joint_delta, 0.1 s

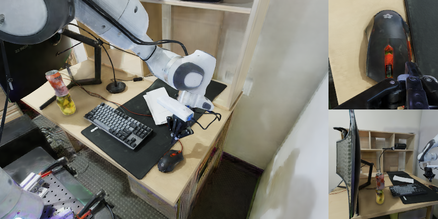R joints -25 35 1 -102 -6 113 -8, 489 -241 82, -40 8 -91, 23 97 -2, 0. Camera 89 -491 632, 62 46 -64, 58 -81 -1

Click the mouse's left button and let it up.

R494523502541504465488499
